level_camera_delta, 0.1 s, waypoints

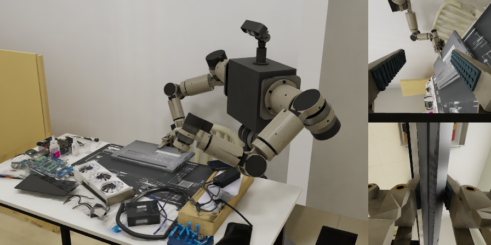R -114 818 1862, -45 0 -89, 0 -100 0, 20. L -9 628 1577, -1 26 97, 17 95 -26, 66. Camera 831, 0 34 94, 100 0 0

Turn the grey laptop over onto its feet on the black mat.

R500496499500501500480 L501500500500500500502
